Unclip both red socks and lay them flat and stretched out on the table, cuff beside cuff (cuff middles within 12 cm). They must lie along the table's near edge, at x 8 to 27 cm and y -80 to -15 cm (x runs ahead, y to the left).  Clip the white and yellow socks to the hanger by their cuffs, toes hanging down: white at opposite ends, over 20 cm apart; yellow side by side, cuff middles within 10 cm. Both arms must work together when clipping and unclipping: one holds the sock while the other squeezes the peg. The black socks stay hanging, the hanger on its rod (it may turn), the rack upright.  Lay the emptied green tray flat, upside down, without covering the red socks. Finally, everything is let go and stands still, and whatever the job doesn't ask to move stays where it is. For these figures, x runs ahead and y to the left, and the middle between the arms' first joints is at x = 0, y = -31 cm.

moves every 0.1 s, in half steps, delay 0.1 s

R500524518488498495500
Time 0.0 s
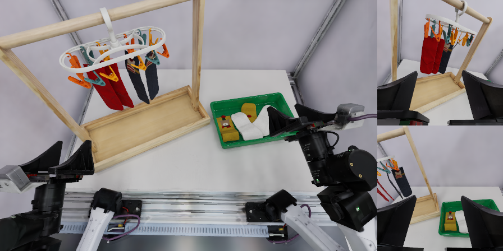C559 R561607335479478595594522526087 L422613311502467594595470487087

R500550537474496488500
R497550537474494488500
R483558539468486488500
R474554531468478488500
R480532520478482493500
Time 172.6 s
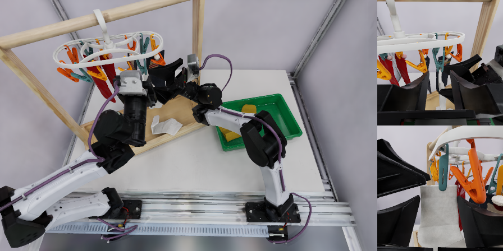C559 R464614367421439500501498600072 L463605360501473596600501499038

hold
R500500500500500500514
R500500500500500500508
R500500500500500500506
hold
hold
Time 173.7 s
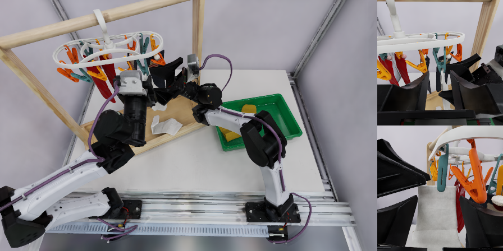C559 R464614367421439500501498600083 L463605360501473596600501499038

hold
hold
hold
hold
hold
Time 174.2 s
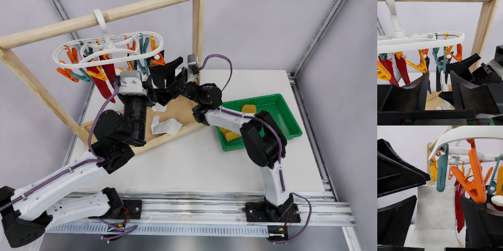C559 R464614367421439499501498600086 L463605360501473596600501499038

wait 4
R506500498
R512502495
R519504494
R527506495
R537506494500500497500
R546506495500500494500
R557518498501500486500
R560528499502498477500
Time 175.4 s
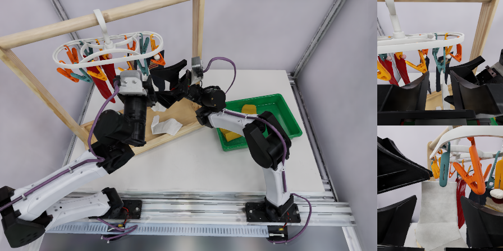C559 R469616366420440501502499600086 L463605360501473596600501499038

R562542499501498470500 L497502487
R561554500495498464500 L493504474
R563566509487506461500 L481506466
R565574517480512459500 L466510461500500500500
R568578526473518460500 L447520467
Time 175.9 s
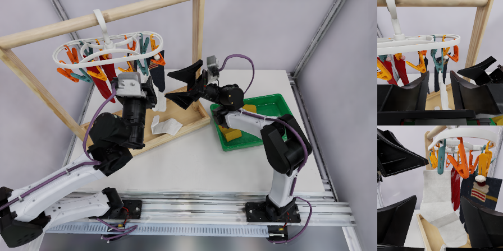C559 R481620367413452505506501600086 L463603357504471596600500496038

R567578532469522461500 L441532472495500507500
R568582536466526464500 L442538479492502509500
R568588539463526463500 L449542484491506511500
R569590540463528463500 L453544488491508511500
R572592543460530463500 L461550489489510512500
